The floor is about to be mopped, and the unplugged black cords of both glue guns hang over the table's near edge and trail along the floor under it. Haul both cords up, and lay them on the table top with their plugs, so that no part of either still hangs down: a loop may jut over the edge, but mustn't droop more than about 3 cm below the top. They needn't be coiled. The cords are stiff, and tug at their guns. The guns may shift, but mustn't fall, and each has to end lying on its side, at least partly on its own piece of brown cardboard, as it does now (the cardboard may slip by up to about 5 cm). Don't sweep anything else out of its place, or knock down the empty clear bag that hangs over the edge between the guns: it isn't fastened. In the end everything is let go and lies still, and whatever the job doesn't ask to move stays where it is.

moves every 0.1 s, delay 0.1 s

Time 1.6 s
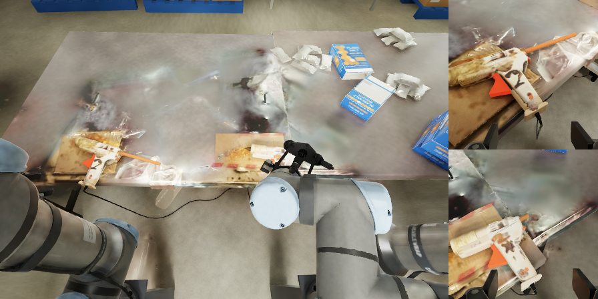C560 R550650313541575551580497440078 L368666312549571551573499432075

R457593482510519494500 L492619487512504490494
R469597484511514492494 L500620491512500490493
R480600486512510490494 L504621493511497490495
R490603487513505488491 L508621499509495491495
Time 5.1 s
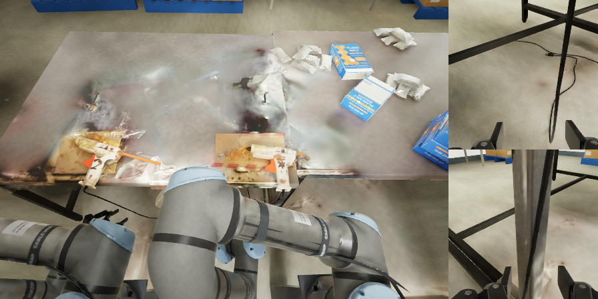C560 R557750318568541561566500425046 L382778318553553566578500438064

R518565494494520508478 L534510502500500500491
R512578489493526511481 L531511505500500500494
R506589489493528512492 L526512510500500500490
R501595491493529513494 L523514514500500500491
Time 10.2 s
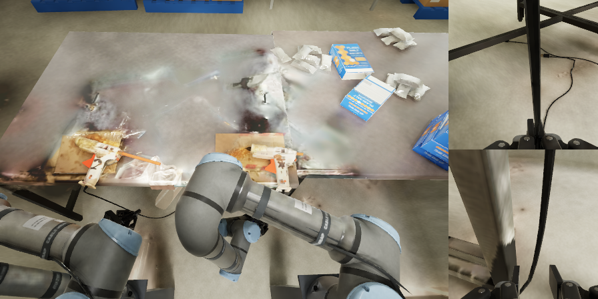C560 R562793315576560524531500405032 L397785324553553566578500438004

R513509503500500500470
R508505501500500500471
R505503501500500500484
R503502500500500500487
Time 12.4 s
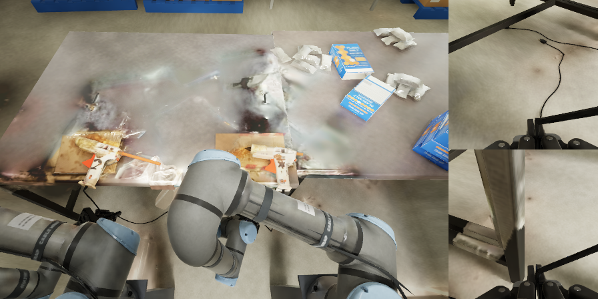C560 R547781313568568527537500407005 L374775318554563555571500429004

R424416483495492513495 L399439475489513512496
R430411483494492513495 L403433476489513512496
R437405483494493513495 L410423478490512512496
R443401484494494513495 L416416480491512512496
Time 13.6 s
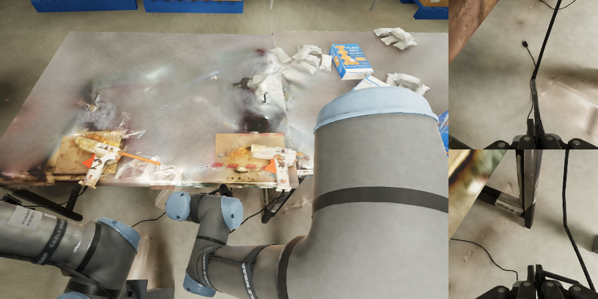C560 R507711305543588518538500408005 L317716306544587521543500410004

R496402532497523511495 L489392525496526512496
R500415545498522511495 L493401537497525512496
R504436566498519512495 L499422558497523512496
R507453583498517512495 L504440576498520513496
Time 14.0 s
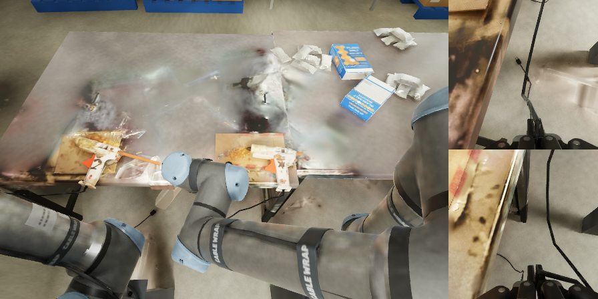C560 R506687312538592508520500402005 L314690312539592509523500403004

R510467597499515513495 L509458594498518514496
R511477606499514513495 L513470605499516514496
R511486611499513513495 L518481612499514514496
R510492614500512513495 L522489615499513513496
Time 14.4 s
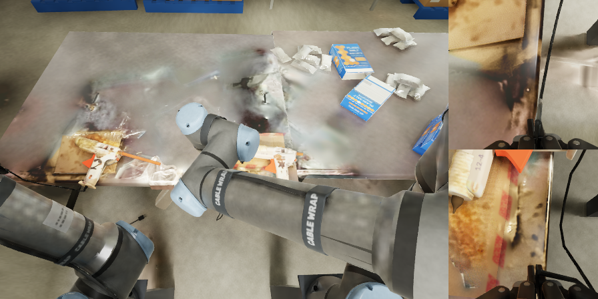C560 R507678333528596502506500400005 L315679332529596502508500400004

R508499615500510512495 L529497616500511513496
R507504616501509512495 L534502615500510512496
R505510613501508511495 L538508611500509512496
R504514609501508510495 L540513607501508511496
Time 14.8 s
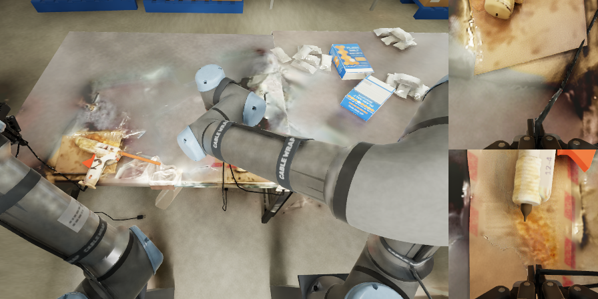C560 R509677361518598500497500400005 L321677359519598499498499400004

R504521592501506508495 L537520591501507509496
R505527577501505507495 L533527576501506507496
R505530554500503505495 L524530554501504505496
R504531536500502503495 L517531537500502503496
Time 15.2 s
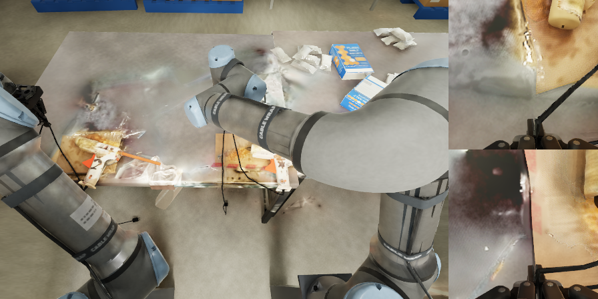C560 R510682384511599499492500400005 L330682382511599499492500400004

R503525521 L511525522
R502519512 L506519513
R501511506500500500530 L504511507500500501531
R501506503500500500530 L502506504500500500531
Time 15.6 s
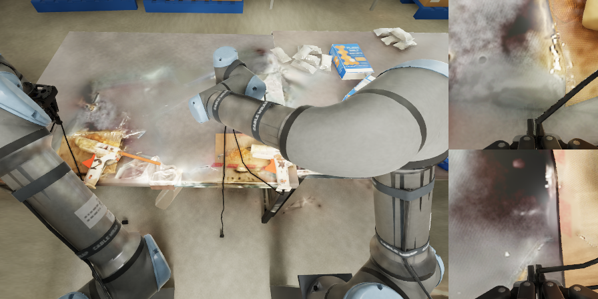C560 R511688390509600499490500400005 L333688388509600498491499400004

R500503502501500500530 L501502503500500500531
R500501501501500500531 L501501502500500500531
R500501501501500500518 L501500502500500500523
L501500501500500500507
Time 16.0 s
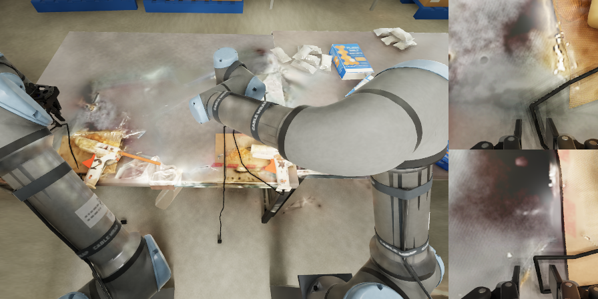C560 R511689391509600499490500400034 L333689389509600498491499400032

hold
hold
hold
hold
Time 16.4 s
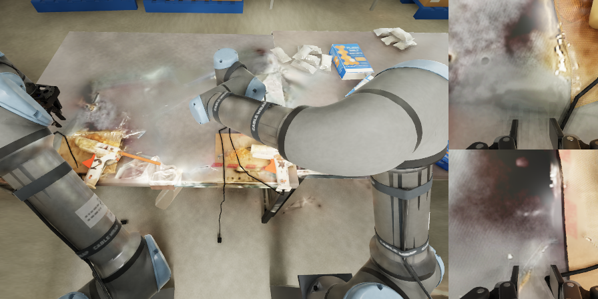C560 R511689391509600500490501400035 L333689389509600498491499400035

hold
hold
hold
hold
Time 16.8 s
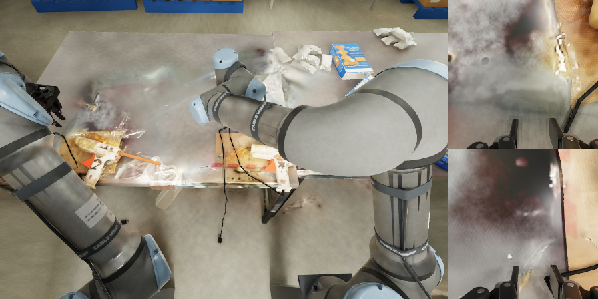C560 R511690391509600500490501400035 L333689389509600498491499400035

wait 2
R500497500 L500498499
R500495500 L500496499
R500485498500500500505 L500487497500500500505
R499475497500500500505 L500477496500500500505
R498463489500499499512 L498464489501499499511
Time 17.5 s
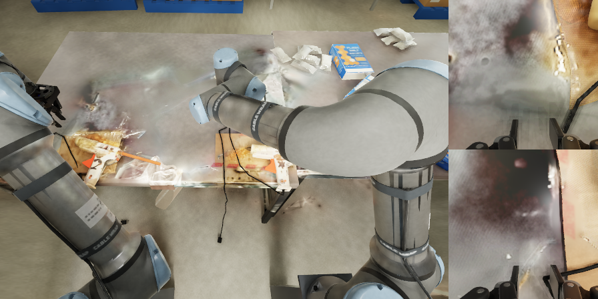C560 R511688391509600499490500400035 L334688389509600498491499400035

R497453481501497498512 L496454482501497498511
R495455462502492495512 L490454465502492495513
R494459445503487491511 L487458449503487492511
R491471424504481487509 L481470429504481488510
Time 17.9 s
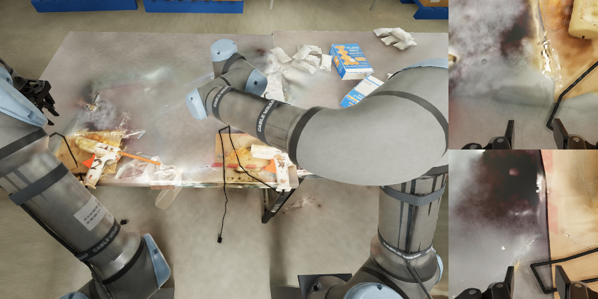C560 R510679386511599500493501400046 L333679385511599499493500400045

R489481409505476484507 L477479414505477485508
R488488398505472482507 L474487403506473482508
R487493392506470480506 L473492397507471481506
R487495388506469480507 L472494394507470480507
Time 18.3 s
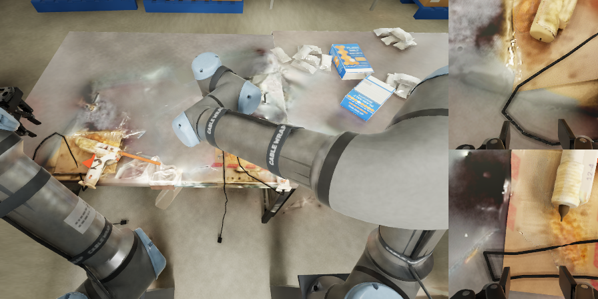C560 R507673365523597507512504401054 L327673366522597506511503401053

R487497387506469479506 L472495393507469480506
R487498387507469479507 L472496392507469480507
R487498388507469479506 L471497392507469480506
R488506396508469480506 L473504399508469480507
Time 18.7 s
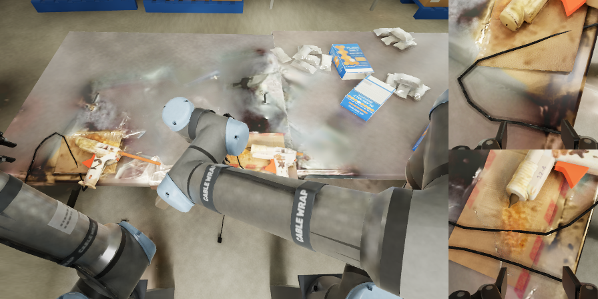C560 R503672338536591519538504407060 L320672340535592518537505407059

R489513404509468481505 L475511405509470480505
R491532424510468483500 L480530423512470480500
R493549442512467484500 L484548439514471480500
R496568461514466486500 L490569458517471481500
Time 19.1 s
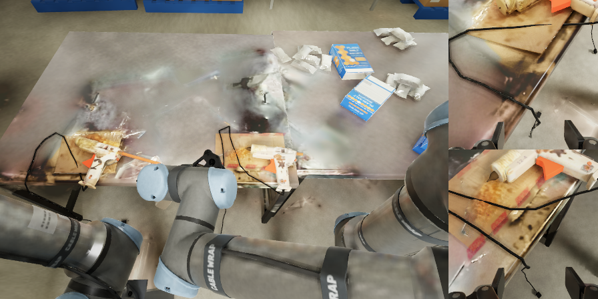C560 R500675315543583535561502421065 L314675317543583535559503420065

R498582475515465487500 L494586472519472481500
R499590485516465488500 L497597482520472482500
R500595490516465489500 L498603488521473483500
R501598493515467490500 L499607491519475485500
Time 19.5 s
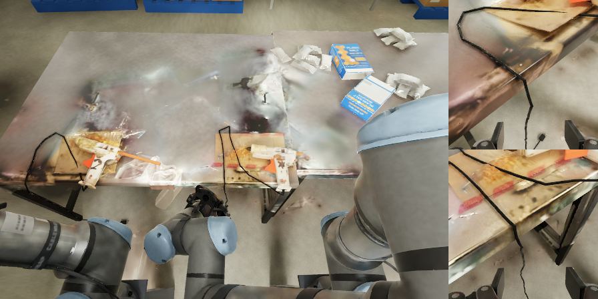C560 R499694307538573557581503442066 L312694309545569557577503436065

R501600495514470491500 L500609494518478486500
R502603497512476493500 L501611496513483490500
R502606499509482494500 L501612498510488493500
R503610501506488496500 L501613500506493495500
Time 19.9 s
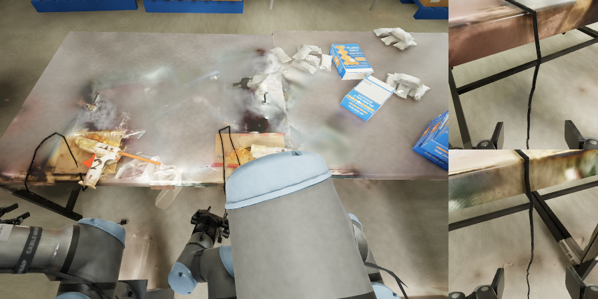C560 R498718305527563573593501464066 L311720308540554574588501452065

R503613502504493497500 L501614501504496498500
R503616503502496499500 L500614502502498499500
R503617504 L501615502
R503616504 L501613502
